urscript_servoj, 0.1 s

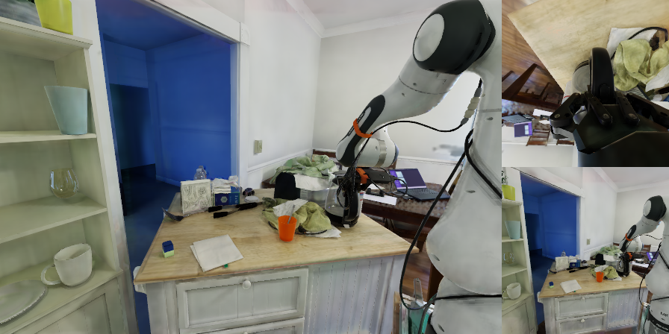R joints -32 1 -28 -139 2 163 1, 294 -509 166, 19 -34 -92, 88 48 0, 40. Camera 155 465 479, 55 -81 -22, -82 -57 2
servoj([-0.5615, 0.0229, -0.4839, -2.4182, 0.0282, 2.8488, 0.0195])
rq_move(138)

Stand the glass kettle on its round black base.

servoj([-0.5588, 0.0294, -0.4845, -2.4164, 0.0180, 2.8358, 0.0394])
rq_move(62)
